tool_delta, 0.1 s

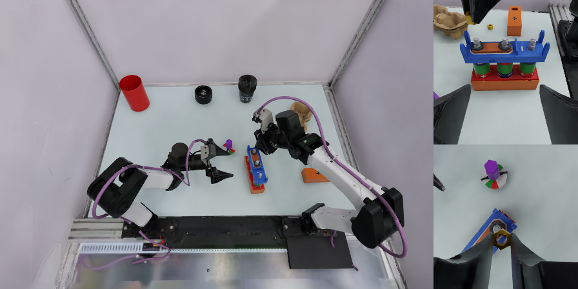R 148 782 460, -54 66 52, 69 0 72, 22. L 29 817 394, 99 4 11, 11 -1 -99, 87. Camera 969, -1 86 51, 100 2 0

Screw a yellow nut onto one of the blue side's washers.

R500493511505503496487 L500500500500500500501
